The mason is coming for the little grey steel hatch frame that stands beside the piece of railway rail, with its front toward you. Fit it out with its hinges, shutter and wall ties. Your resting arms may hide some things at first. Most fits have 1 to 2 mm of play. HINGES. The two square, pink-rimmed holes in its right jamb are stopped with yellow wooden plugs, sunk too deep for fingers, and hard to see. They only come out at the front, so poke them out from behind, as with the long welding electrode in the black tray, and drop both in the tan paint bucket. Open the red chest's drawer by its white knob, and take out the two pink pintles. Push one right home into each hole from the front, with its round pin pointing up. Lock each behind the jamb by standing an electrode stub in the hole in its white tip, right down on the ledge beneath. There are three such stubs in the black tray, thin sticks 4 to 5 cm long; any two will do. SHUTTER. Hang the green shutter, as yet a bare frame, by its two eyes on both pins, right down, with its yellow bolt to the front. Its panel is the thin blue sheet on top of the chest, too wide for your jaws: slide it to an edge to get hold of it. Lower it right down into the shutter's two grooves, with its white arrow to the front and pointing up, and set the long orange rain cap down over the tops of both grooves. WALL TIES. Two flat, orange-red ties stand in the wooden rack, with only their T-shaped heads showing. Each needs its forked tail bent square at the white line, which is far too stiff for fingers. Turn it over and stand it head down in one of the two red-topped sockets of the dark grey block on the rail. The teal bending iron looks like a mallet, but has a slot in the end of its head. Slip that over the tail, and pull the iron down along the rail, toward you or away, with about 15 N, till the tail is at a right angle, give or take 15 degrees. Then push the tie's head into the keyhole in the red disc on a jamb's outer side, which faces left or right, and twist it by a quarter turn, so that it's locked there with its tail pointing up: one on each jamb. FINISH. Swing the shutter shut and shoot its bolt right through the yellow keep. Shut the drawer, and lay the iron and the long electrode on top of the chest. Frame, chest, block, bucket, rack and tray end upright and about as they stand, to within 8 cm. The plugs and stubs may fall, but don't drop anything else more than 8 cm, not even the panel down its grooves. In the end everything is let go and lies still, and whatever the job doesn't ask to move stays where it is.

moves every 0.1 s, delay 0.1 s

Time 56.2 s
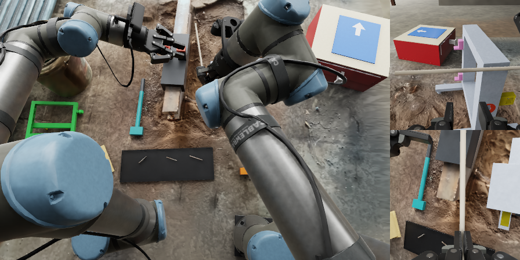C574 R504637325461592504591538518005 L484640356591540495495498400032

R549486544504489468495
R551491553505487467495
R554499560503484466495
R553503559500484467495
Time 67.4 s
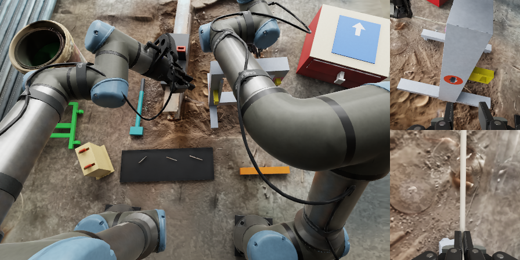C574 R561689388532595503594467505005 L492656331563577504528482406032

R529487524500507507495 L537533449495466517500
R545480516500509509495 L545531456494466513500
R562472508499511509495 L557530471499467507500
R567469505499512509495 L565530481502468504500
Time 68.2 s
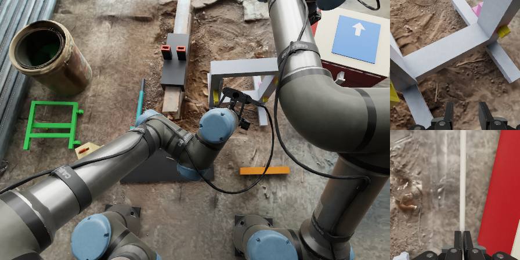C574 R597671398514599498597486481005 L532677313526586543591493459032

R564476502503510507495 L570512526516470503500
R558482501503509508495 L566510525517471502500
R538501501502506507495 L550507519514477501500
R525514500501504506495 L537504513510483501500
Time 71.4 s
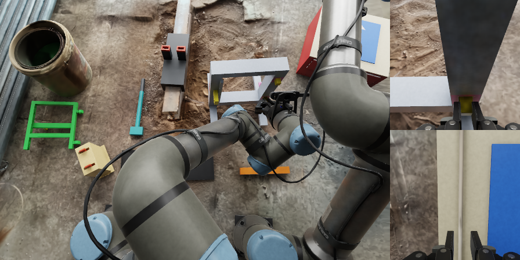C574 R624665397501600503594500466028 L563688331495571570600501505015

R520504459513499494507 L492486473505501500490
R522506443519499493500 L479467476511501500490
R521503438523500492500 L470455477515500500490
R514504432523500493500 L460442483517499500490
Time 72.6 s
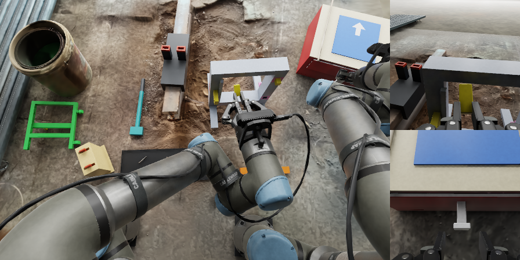C574 R635675347517587546594500466042 L524640318486534593599497516015

L429485523497492504490
L427494527494492504490
L427497526493492503490
L427500526493492502490
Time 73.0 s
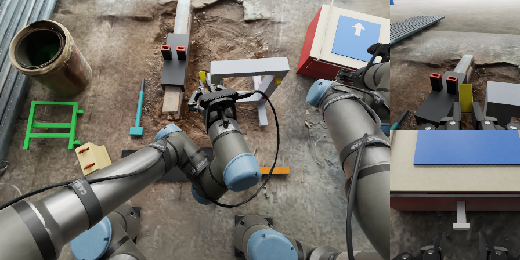C574 R635675347517587546594500466042 L498635326475537589596502526015

L427501526493492502490
L426502526492492501490
L427502526492491501490
L426503525492491499490
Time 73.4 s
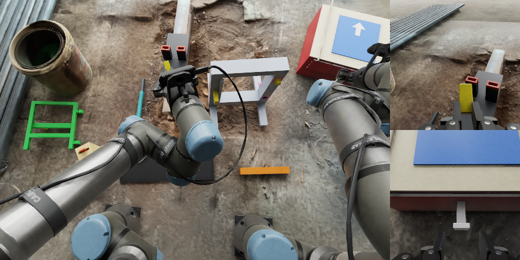C574 R635675347517587546594500466042 L471636336465545582593507536015

L427504525493491499490
L426503524493492498490
L427503524493492498490
L426501523493492497490
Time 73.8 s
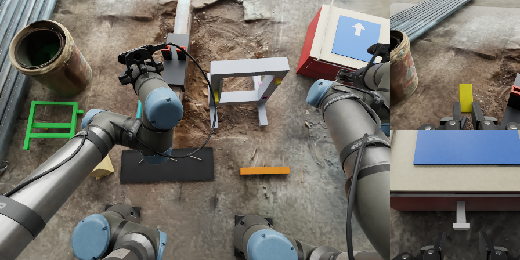C574 R635675347517587546594500466042 L444637345457553573589510545015

L427502523494492496490
L426502523494493496490
L427502524494494496490
L426503523494494495490
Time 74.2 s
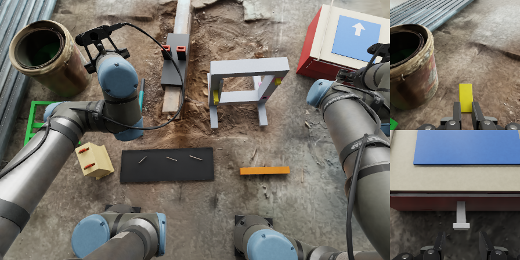C574 R635675347517587546594500466042 L417638353453561564585510552015

L427503523495495494490
L426504523496495494490
L427504523496496494490
L427504523496497494490
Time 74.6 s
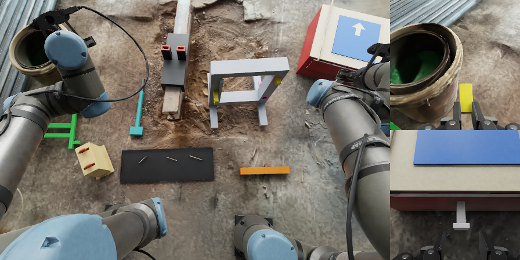C574 R635675347517587546594500466042 L390640362454568557582507557015

L427504522497498493490
L430505521497499493490
L433507520498500493490
L450505515498500495490
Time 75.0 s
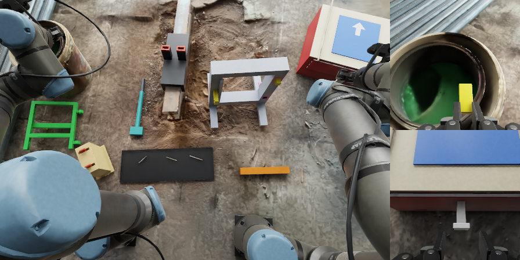C574 R635675347517587546594500466042 L364642369459574553581503559015

L464504511499500497490
L484502505
L492501502
hold
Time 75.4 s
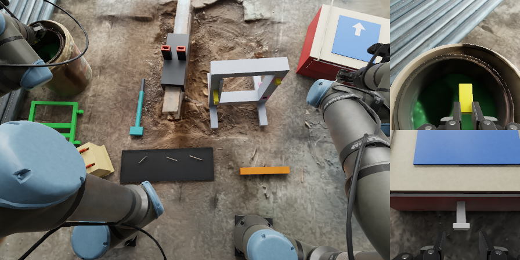C574 R635675347517587546594500466042 L352643373462576552581500559015

hold
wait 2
R501507503 L501499500500500500517
R503515507 L501499500500500500517
R504521510 L501499500500500500517
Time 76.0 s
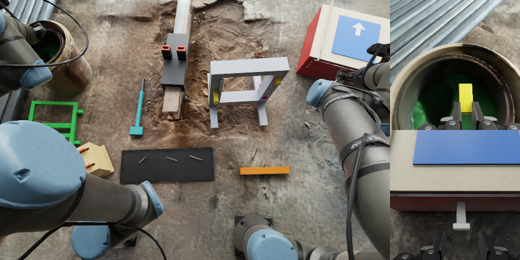C574 R635676348517587546594500466042 L352643373462576552581500559019

R504521511 L500499500500500500508
R503518509 L507497497
R503515508 L513494493
R501509505 L517493490
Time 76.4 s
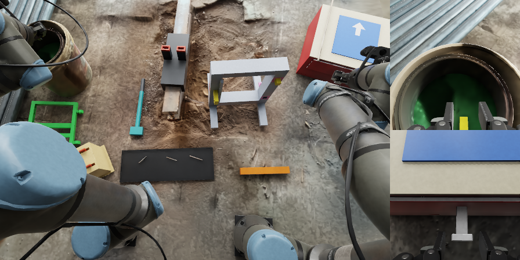C574 R636683351517587546594500466042 L353642372462576552581500559032

R501506504 L516494490
R500502502 L510497494
L505499498
R500499500500500500460
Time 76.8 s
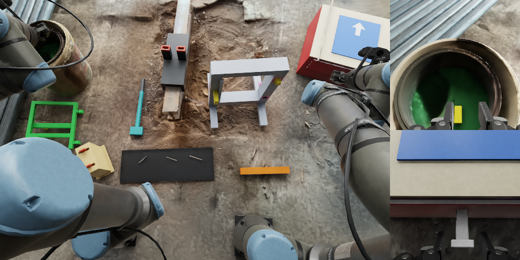C574 R637686352517587546594500466042 L358640370462576552581500559032

R499499500500500500460
R499499500500500500460
R500499500500500500475
R500499500500500500475
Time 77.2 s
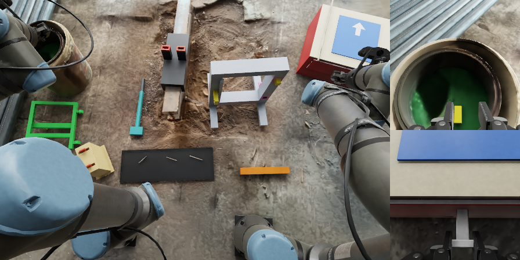C574 R637686353516587546594500466025 L358640370462576552581500559032

R500499500500500500475
R496499491 L512500498499501499500
R493499482 L524499497
R489500471 L548497493498502499500
R488500467 L562496491497502499500
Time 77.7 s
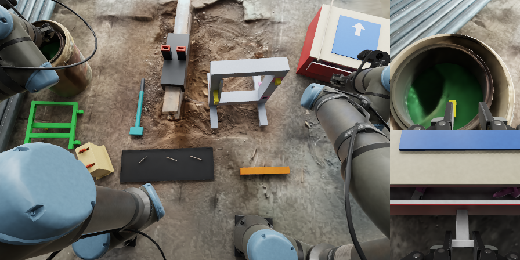C574 R635686348517587546594500466025 L364640369463577551581500558032

R487500464 L576495488496504499500
R486500463 L577495488496504499500
R486500463 L579495487497505499500
R486500463 L579494487497506499500
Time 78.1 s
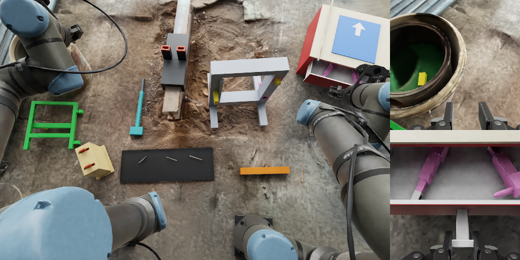C574 R630686335517587546594500466025 L390639365466580549584502554032

R487500464 L579494486498507500500
R487500464 L579494485498507500500
R488500469 L579495485498507500500
R490500474 L579494484498507500500
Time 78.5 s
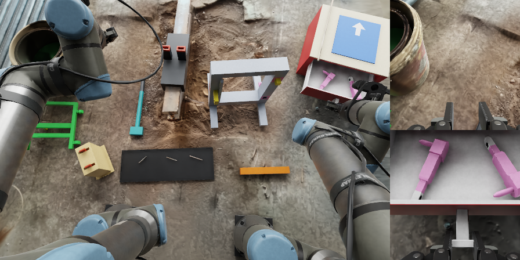C574 R626686322517587546594500466025 L419637361471582549588503547032

R495500486 L578493485499508501500
R498500494 L578493483500508501500
L578493483500509500500
L578494482500508500500
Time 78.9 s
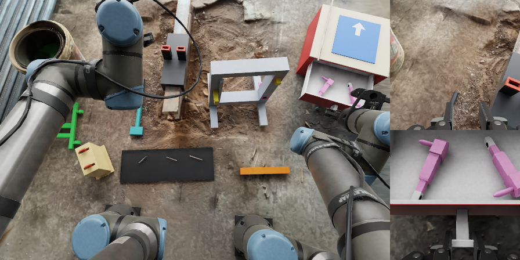C574 R624686317517587546594500466025 L448635355475582551592504538032

L577494481500508500500
L578495480501508500500
L577494479501508499500
L577495479501507499500
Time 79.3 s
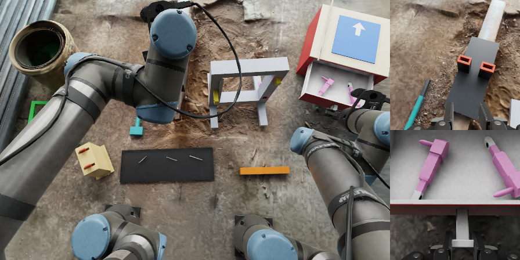C574 R624686317516587546594500466025 L476633348481582554596504528032

L576495477501507498500
L577496476502507498500
L576498475501507498500
L576500475500506498500
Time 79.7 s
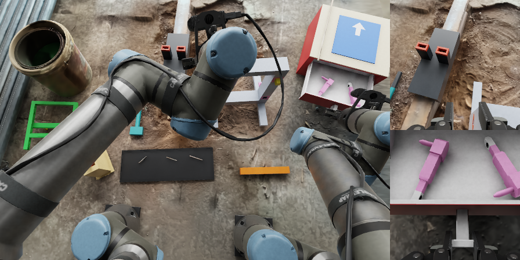C574 R624686317516587546594500466025 L504631340488582556598501519032

L576504475499506498500
L575508475498506499500
L575516478496506500500
L575521481495506500500
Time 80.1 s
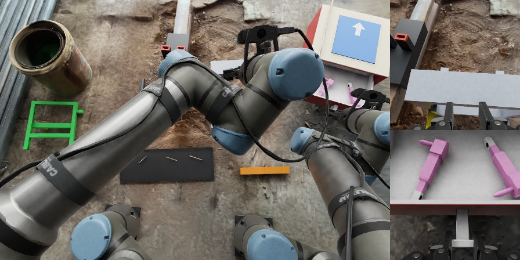C574 R624686317516587546594500466025 L532633331493583556599500512032

L571528487495505500500
L566531491495504500500
L549526496496502501500
L536519498497502500500
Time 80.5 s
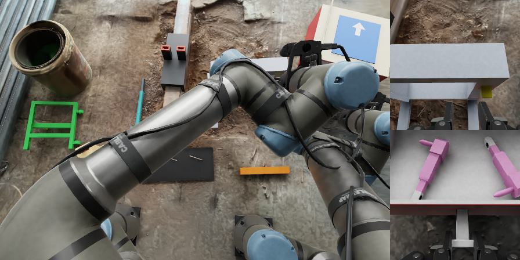C574 R624686317516587546594500466025 L557642327496586551600501506032

L517509500
L507505500
hold
hold
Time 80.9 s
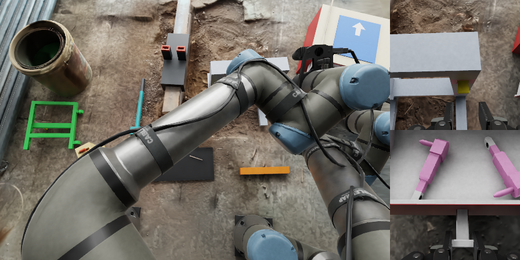C574 R624686317516587546594500466025 L564646326497587549600501505032

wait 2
R500500500500500500516 L499506507
R500499500500500500516 L499512514
R500488500500500500516 L498518517
R500478499499500500510 L498520514
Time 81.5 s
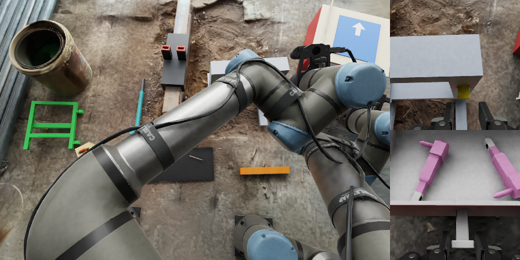C574 R624685317517587546594500466037 L564648329497587549600501504032

R500469499 L499515508
R500470499 L499510505
R499481500 L500504502
R499493500 L499503502
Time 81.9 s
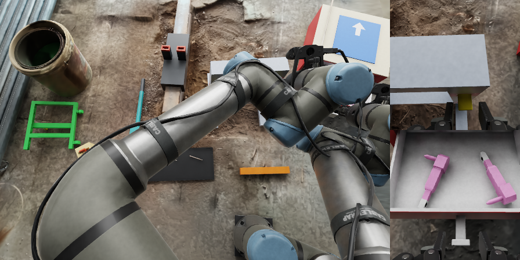C574 R624675317517587546594500466041 L563653332497587549600501504032

L500501501500499500468
L500500500500499500468
L500500500500499500470
L500500500500500500484
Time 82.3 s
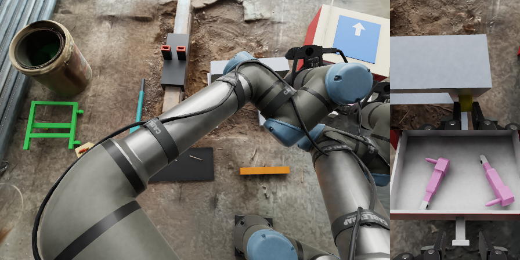C574 R624674317517587546594500466041 L563653332497587549600500505015

L500500500500500500484
L500500500500500500484
R506498495498500505491 L500500489
R512495490496500510491 L501500477
R522489487491499516491 L493495469497501499490
R525488487486499518500 L485491470495502498490
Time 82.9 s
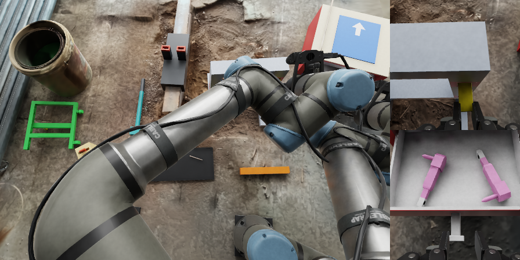C574 R626673315510590542594506466032 L563654327497587549600501505015

R529487494479496517500 L464479475492503496490
R528489501476493515500 L448472480491502496490
R530492519478486508500 L433465489493501497490
R532496532482482503500 L430465495496499499490
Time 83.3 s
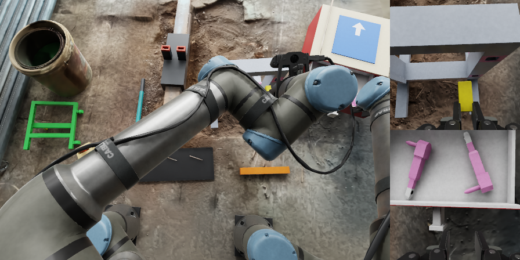C574 R636669313489598517594516469032 L550646318502591540600497502015

R528507541486478494500 L426467502500497500490
R522515541488477489500 L425469506501496500490
R513518530492482488500 L424475512502495500490
R509514522494486490500 L423480517503494501490
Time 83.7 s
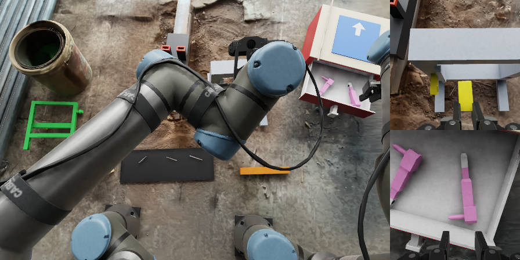C574 R646672327494600496600505492032 L523635319501592540600496506015

R504507510497494495500 L423489521503492502490
R501503506499497498500 L423494524503491502490
L423500526502490501490
L423502526502490501490
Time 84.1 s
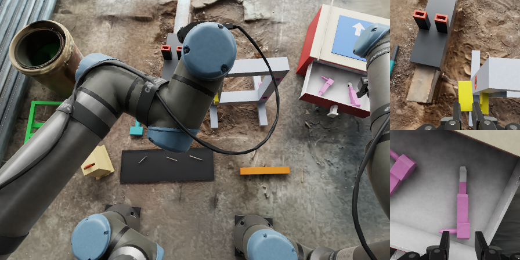C574 R647675331501600492600499500032 L496631327495591542599498516015

L423505526502490502490
L424505526502490502490
L423506526502490502490
L424506526502490501490
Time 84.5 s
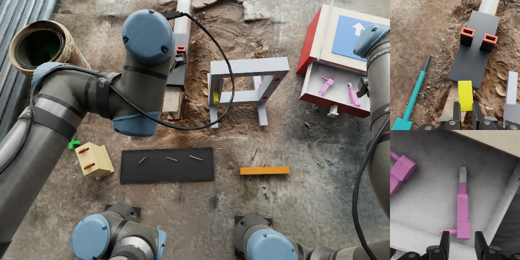C574 R647675331501600492600499500032 L468633336488589543596500528015

L423507526502490501490
L424507525503490501490
L424507525503490502490
L424508525503491502490
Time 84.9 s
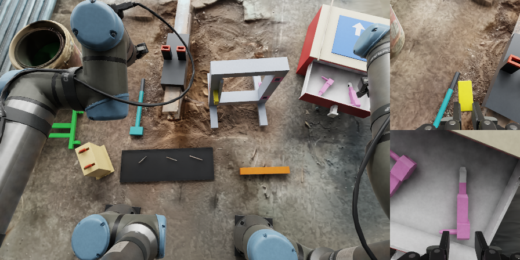C574 R647675331501600493600499500032 L440635345481588544592500540015

L423508525503491502490
L423508524503492501490
L423507524503493502490
L423507524503494502490
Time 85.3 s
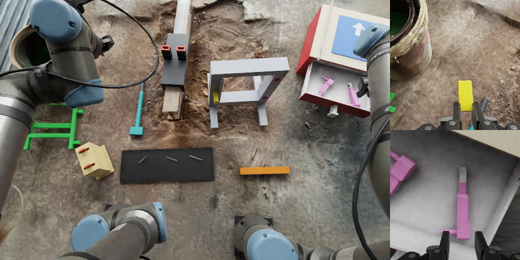C574 R647675331501600492600499500032 L412638354474585545587500550015

L423506524504494502490
L423507523505494502490
L423506524505495503490
L423507523505496503490
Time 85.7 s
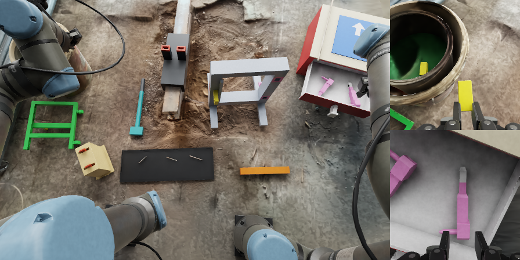C574 R647675331501600492600499500032 L384640363468582547583500556015

L425506523505498503490
L428506521505498503490
L445504517504499503490
L460503511503499502490
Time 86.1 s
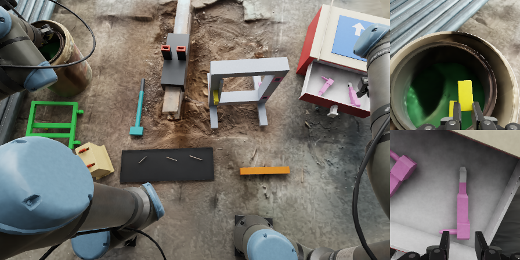C574 R647675331501600492600499500032 L358643371463578551581500559015

L481501505
L491500502
hold
hold
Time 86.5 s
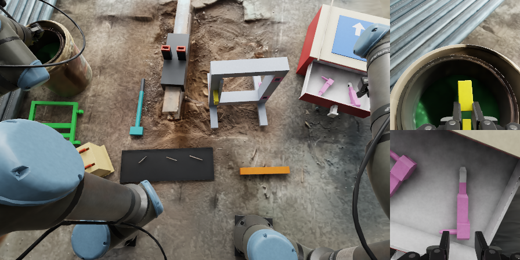C574 R647675331501600492600499500032 L350643373462576552581499559015

hold
R501507507 L500500500500500500516
R501515515 L500500500500500500516
R501522520 L500500500500500500516
R501524519 L500500500500500500508
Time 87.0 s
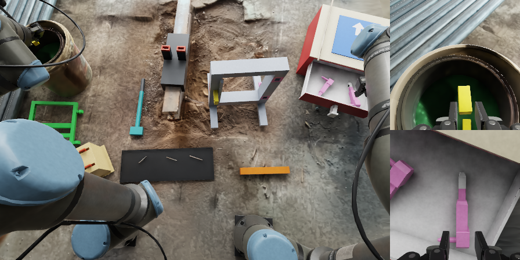C574 R647679334501600492600499500032 L350643373462576552581499559027

R501523511 L507497496
R500520505 L513495493
R499513501 L518493490
R499509500 L517493491
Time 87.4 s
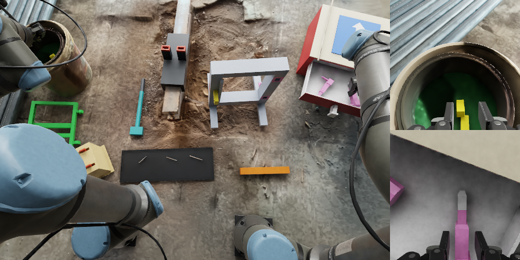C574 R648687337501600492600499500032 L353642371462577552581499559031

R500504500 L511495494
R500502500 L505497497
R500500501500500499468
R500499501500500499468
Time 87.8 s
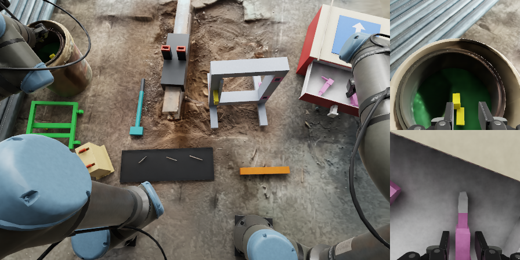C574 R648688337501600492600499500031 L356641370462577552581499559031

R500499500500500500470
R500498500500500500483
R500498501500500500483
R500498501500500499483
